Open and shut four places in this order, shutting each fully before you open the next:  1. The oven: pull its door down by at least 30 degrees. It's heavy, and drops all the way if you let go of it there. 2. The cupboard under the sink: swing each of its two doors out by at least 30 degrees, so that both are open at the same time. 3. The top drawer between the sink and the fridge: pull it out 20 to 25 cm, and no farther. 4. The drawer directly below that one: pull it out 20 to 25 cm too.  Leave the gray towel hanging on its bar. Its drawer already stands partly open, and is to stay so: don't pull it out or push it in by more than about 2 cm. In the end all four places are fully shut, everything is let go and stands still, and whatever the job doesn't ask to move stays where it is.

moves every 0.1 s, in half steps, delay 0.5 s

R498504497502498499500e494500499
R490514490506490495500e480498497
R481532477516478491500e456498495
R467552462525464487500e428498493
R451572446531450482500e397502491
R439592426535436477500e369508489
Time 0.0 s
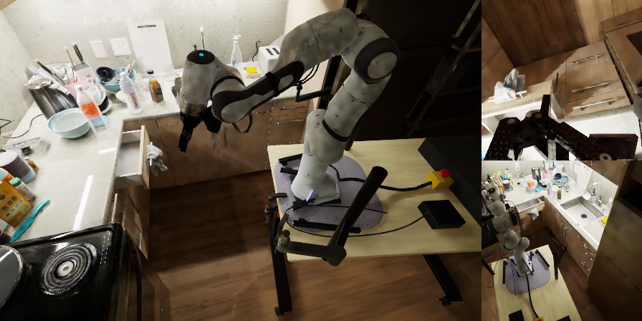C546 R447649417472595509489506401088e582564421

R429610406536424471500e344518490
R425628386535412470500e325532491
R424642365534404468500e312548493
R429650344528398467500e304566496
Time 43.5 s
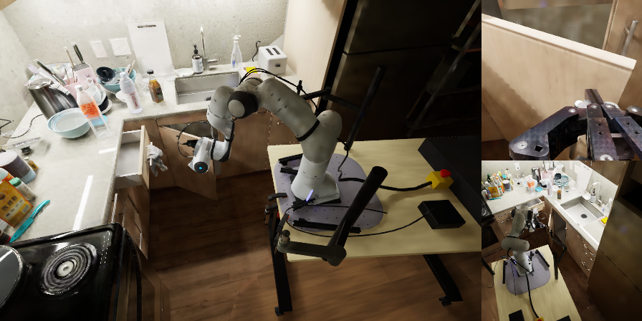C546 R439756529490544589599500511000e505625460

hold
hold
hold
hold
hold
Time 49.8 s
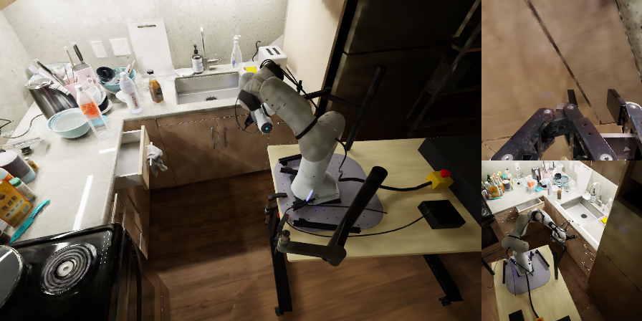C546 R535742604498535594538414533040e519626481

R549510496493494466500
R522516499493494480500
R504520499496496491500
R497520500495496494500
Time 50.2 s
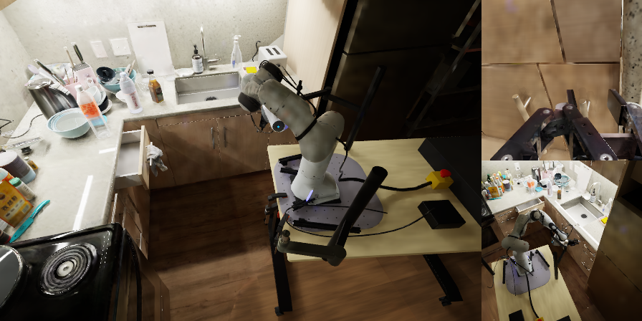C546 R562737603510533594509406533041e518627480

R494520499496496495500
R494518502496496495500
R496518501498496497500
R497518502
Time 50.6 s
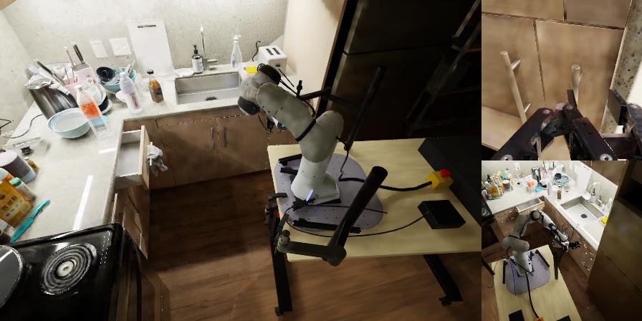C546 R571735603515533593494406535041e517629480

R497514502
R496510501
R496506501
R497502500
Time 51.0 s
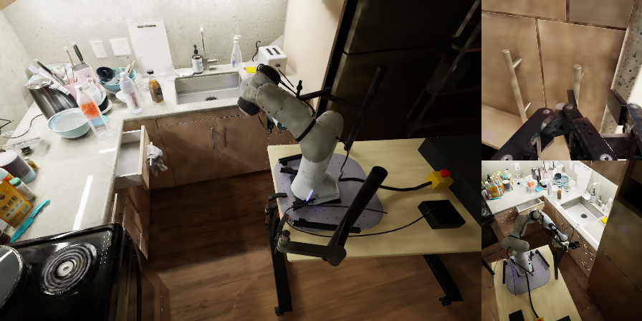C546 R571735602515534593493407535041e517630480

hold
hold
hold
R501514519497498502500
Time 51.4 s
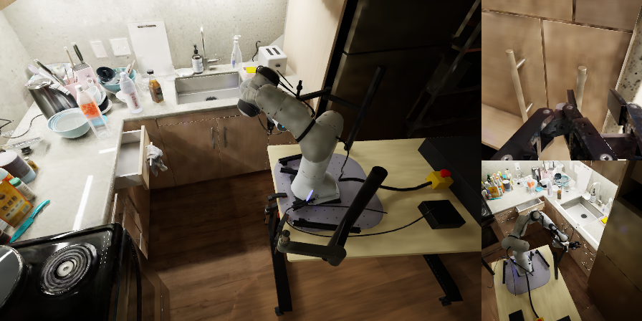C546 R571737603515534593491407536041e516631480

R502530540496498501500
R503536565
R506540582
R506540587
R506540587
R507530564
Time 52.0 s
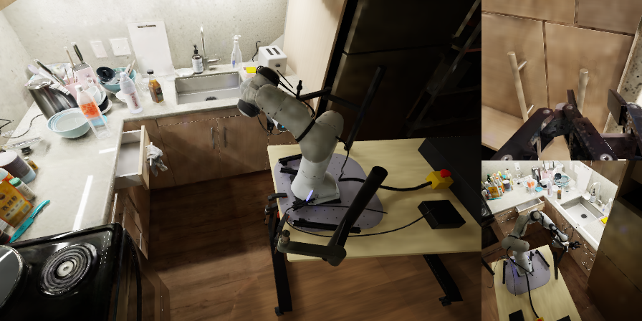C546 R570738603513535593491407536041e517632481

R507520540500500500500
R503516518500500500489
R499514506499500498489
R496512501497500500492
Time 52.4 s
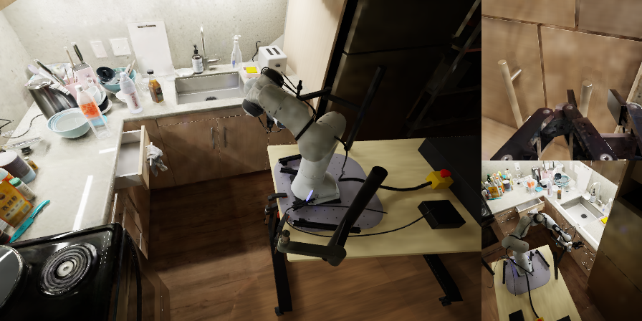C546 R571741614513535593492407537041e522637487

R496510498
R496510498
R499510498
R499508498
